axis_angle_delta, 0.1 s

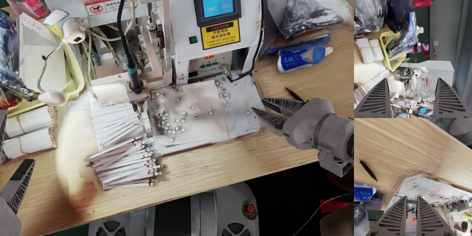R 576 -198 50, 54 47 -70, -66 75 0, 24. L 439 246 241, 94 -1 -34, 34 1 94, 119. Camera 285 -12 798, 33 0 -94, 1 -100 0

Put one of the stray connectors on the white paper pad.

right position: 0.5 0.1 -0.2; rotation: -0.01 0.01 1.00 3.5; gripper: 2.3
